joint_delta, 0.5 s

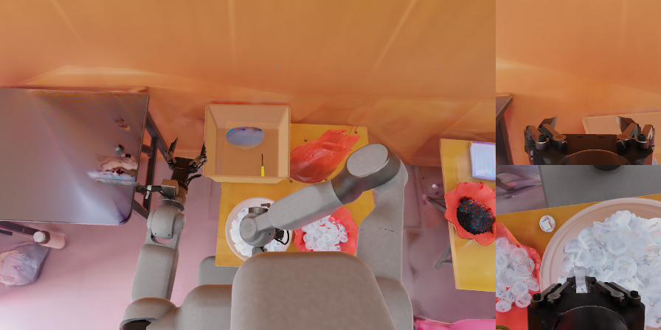R joints 19 76 -99 110 -21 -25 -70, 266 -74 85, 11 -25 -96, 15 96 -23, 14. L joints 76 -73 -27 -116 -17 23 -2, 539 207 279, 96 -15 -26, -15 -99 1, 88. Camera 80 26 1328, 34 0 -94, -1 -100 0

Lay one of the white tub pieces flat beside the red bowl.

R570435516570519537486486
